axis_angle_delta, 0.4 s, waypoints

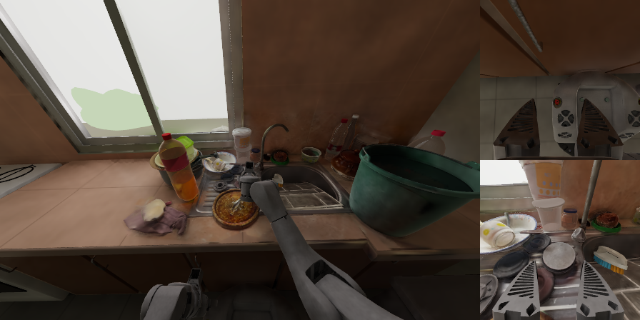R 669 7 20, 82 -2 -57, -4 -100 -2, 111. L 198 228 -303, 17 0 -98, 0 -100 0, 119. Base. Camera 50 28 556, 84 4 -55, 2 -100 -3

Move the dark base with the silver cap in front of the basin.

right position: 2.2 -0.2 -0.7; rotation: 0.72 -0.57 -0.40 0.2; gripper: 11.2
left position: 0.0 0.0 0.0; rotation: -0.99 -0.04 0.13 0.1
base: 0.0 0.0 0.0
